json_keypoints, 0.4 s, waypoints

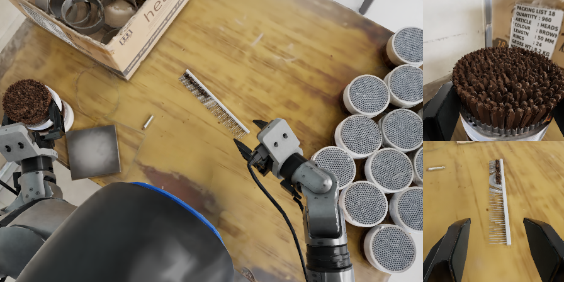R 272 7 69, 22 86 -46, 97 -26 -1, 48. L 104 367 97, 70 70 -9, 71 -71 0, 70. Camera 107 -13 700, 18 11 -98, 52 -86 0
{"right": {"points": [244.6, -96.2, 123.9, 238.9, 15.9, 69.7, 304.3, -1.6, 68.8]}, "left": {"points": [19.4, 282.8, 107.1, 135.7, 335.7, 96.5, 72.1, 399.1, 96.5]}}

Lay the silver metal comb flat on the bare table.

{"right": {"points": [244.7, -96.2, 123.9, 239.0, 15.9, 69.6, 304.3, -1.5, 68.8]}, "left": {"points": [19.3, 281.8, 93.3, 121.1, 349.2, 82.7, 86.2, 383.9, 82.8]}}
